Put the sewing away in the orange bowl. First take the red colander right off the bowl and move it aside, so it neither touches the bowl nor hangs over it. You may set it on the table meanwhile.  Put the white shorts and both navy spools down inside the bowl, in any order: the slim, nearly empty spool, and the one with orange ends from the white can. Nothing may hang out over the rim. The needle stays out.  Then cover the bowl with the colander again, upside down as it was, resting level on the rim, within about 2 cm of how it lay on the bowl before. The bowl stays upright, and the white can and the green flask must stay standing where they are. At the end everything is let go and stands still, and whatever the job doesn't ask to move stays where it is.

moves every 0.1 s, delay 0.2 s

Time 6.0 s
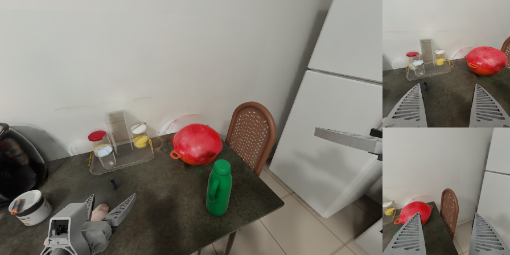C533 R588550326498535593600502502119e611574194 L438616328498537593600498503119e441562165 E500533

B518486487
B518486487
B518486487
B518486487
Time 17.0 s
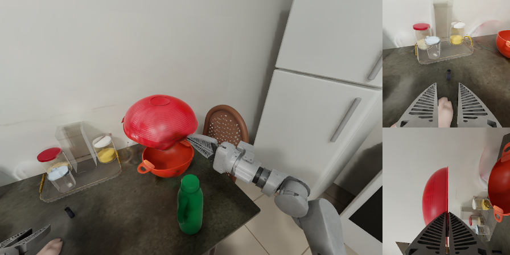C533 R496580362420490559493599507003e558609234 L375638312488562577598495520047e421565171 E500533

R474502448497500498498
R474505448497500498498
R474512449496499498498
R474516449496499498498
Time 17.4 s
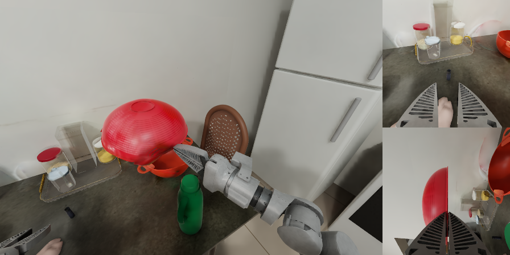C533 R487576344420492560495600506003e551606216 L375638312488562577598495520047e421565171 E500533

R475526453496498496498
R475531455495498496498
R477539460495498496498
R479542463496498497498e507472466
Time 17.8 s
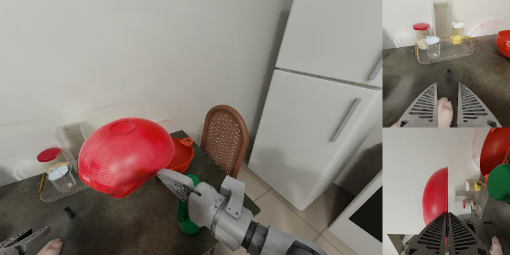C533 R476585323419500559501600501003e546593193 L375638312488562577598495520047e421565171 E500533

R482549469496499497498e511478474
R485554473496499497498
R490557478496500497498
R492558481496501497498
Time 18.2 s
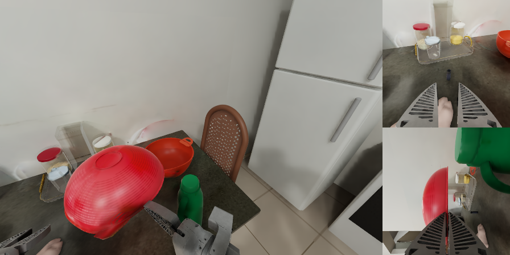C533 R469602310418507558506600497003e547583181 L375638312488562577598495520047e421565171 E500533

R495558483496501497498
R497559484496502497498
R498556486497502497498
R498552488498502497498
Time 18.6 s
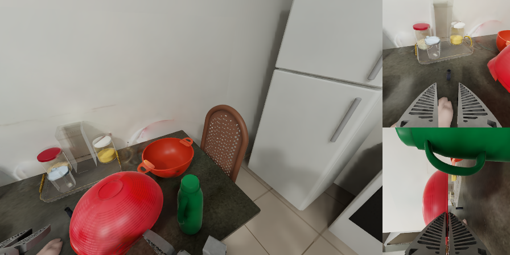C533 R467622303419513558510599493003e550581178 L375638312488562577598495520047e421565171 E500533

R498542493
R497533496499500499498
R497522499
R497515500
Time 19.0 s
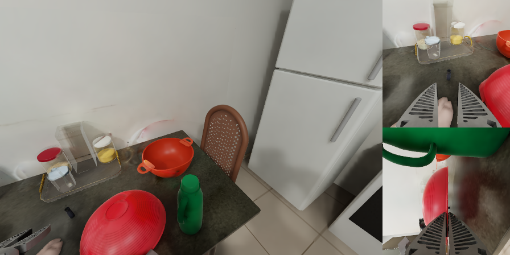C533 R467645298422518560514598489003e550582180 L375638312488562577598495520047e421565171 E500533

R498510501
R498508501
R498504501
R498502500
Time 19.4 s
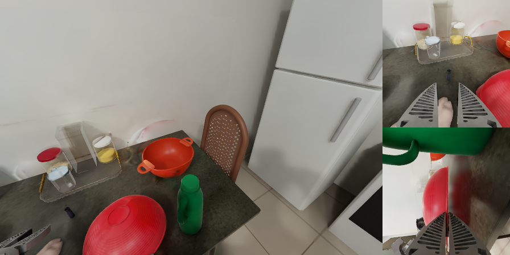C533 R467651298422518559514598488003e550585182 L375638312488562577598495520047e421565171 E500533

R498500500
R498500500
R498500500
R498500500
R498499500
R498499500
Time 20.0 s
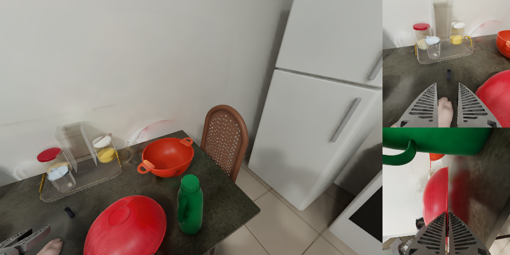C533 R467652298422518560514598489003e550585182 L375638312488562577598495520047e421565171 E500533

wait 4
L500503504
L500506508
L500513518499499501500
L498519525499498502500
L498520530499498502500
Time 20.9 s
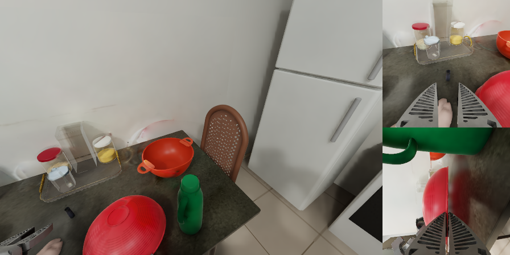C533 R467652298422518559514598489003e550585182 L375639313488562578598495520047e421566172 E500533

L497520530499497502500
L498514523
L498508515
L497504506
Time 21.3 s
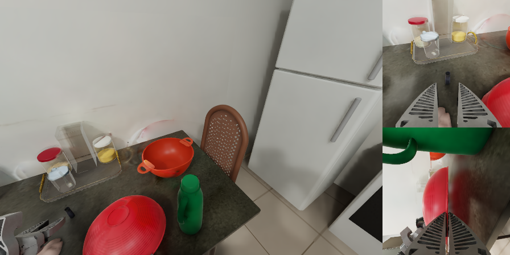C533 R467652298422518559514598489003e550585182 L375648323484563576597497523047e416575181 E500533

L498501502
hold
hold
hold
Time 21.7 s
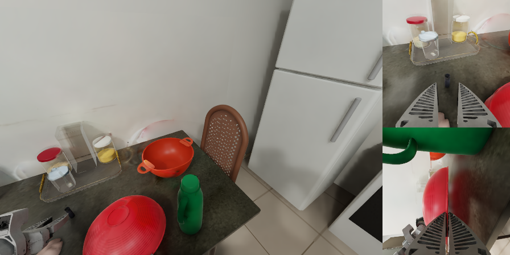C533 R467652298422518559514598489003e550585182 L374650327484563576597497523047e415578185 E500533

L498504504
L498508509
L498513517
L496516523
L494516524
L494514523
